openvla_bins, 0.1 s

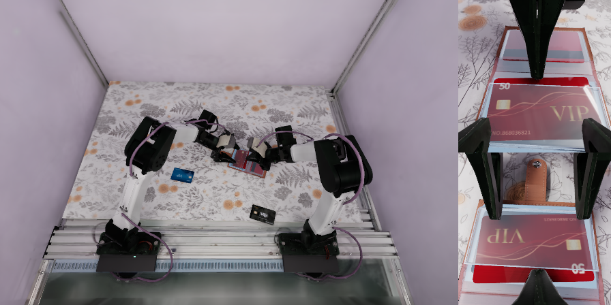R 84 25 943, -76 13 64, 27 -83 49, 0. L 25 7 950, 84 44 31, -26 83 -48, 66. Camera 850, 4 -49 -87

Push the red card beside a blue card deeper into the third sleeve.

127 127 128 129 127 128 0 128 128 128 128 128 128 178
